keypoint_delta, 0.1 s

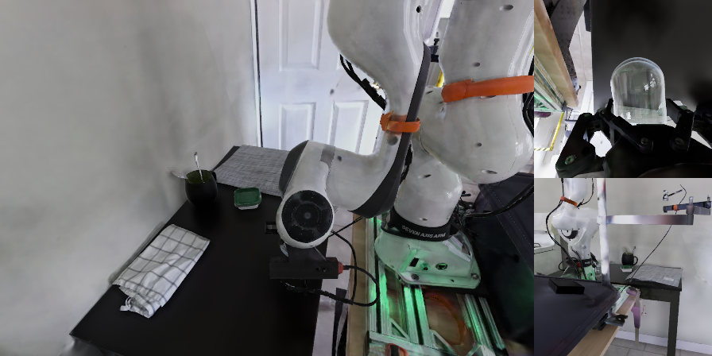R 57 498 483, 4 76 65, -100 0 6, 88. Camera 572, -2 56 83, 100 3 0

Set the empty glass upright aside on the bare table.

R502499501495500500504500500
